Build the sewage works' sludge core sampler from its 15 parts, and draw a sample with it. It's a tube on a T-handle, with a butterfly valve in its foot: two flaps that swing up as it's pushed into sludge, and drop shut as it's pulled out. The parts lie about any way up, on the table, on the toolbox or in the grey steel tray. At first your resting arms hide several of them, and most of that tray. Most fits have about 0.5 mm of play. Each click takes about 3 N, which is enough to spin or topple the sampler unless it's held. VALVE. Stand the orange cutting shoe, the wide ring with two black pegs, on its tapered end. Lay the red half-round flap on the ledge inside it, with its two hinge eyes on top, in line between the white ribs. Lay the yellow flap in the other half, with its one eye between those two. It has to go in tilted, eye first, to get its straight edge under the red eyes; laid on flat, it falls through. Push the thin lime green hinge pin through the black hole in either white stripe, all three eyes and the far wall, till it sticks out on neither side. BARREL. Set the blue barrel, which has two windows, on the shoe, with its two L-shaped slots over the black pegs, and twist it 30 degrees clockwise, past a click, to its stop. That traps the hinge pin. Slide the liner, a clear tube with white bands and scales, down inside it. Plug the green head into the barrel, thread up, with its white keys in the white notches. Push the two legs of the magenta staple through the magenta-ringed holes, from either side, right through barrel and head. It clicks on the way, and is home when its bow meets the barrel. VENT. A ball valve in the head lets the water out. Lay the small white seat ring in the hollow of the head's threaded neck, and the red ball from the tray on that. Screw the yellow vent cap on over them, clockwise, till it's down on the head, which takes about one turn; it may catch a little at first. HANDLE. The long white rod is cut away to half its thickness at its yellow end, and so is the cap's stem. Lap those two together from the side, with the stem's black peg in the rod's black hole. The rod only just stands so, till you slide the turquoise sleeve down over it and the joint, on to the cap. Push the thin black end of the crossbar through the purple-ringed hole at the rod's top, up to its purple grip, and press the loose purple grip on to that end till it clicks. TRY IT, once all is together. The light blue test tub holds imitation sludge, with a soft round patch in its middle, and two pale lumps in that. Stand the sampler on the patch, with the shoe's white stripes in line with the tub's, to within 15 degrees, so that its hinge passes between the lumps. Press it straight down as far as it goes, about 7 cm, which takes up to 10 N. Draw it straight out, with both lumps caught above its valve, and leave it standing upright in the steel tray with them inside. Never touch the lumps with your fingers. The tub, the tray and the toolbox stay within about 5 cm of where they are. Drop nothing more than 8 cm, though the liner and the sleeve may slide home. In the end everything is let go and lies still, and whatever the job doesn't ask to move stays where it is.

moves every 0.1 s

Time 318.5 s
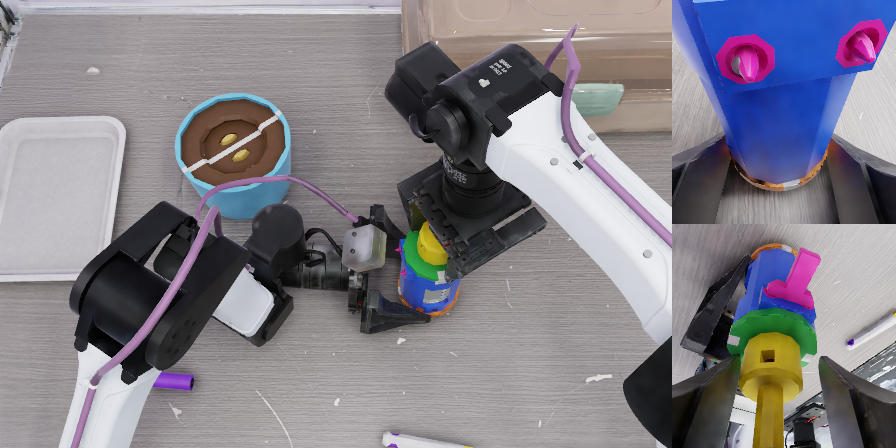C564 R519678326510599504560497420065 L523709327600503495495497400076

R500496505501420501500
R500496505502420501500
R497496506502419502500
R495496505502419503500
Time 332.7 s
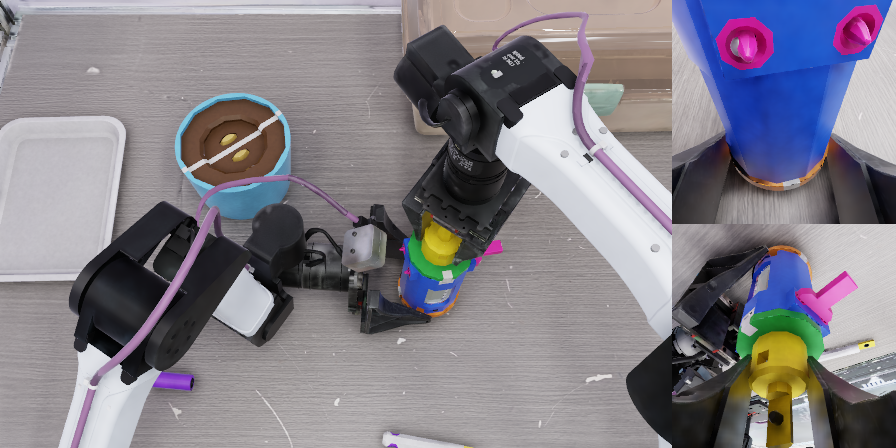C564 R520677328503600508582502443042 L523709327600504494495497400076

R501501498500484499490
R500501499500480499490
R500501499501479499490
R499501499501481499490
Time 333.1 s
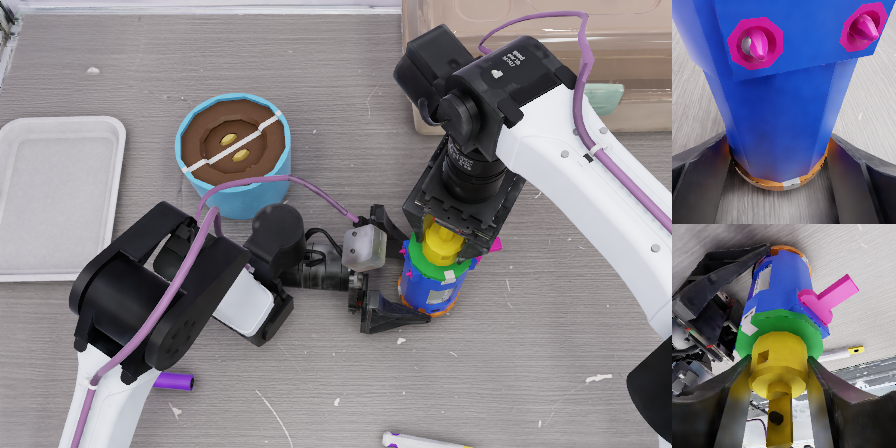C564 R520677327502600508588503453042 L523709327600504494495497400076

R498502499500483499490
R498502500500491499490
R498503500500498499490
R498503500500505498490
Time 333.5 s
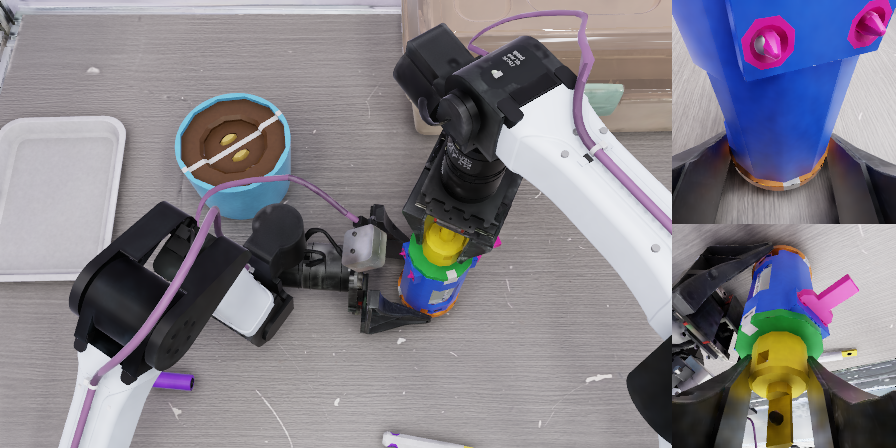C564 R520677327501600509590503457042 L523709327600504494495497400076

R499503500499510498490
R499503500499515498490
R500503500499518498490
R501503499499519498490
